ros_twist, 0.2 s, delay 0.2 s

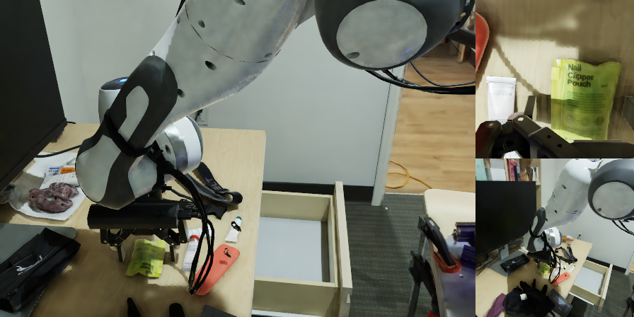R 623 -75 6, -1 0 -100, 98 21 -1, 88. Camera 315 563 631, 18 -84 -51, -98 -21 0

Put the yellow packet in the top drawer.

twist: {linear: {x: 0.004, y: -0.001, z: -0.005}, angular: {x: 0.00, y: 0.00, z: 0.00}}
gripper: {position: 0.083}
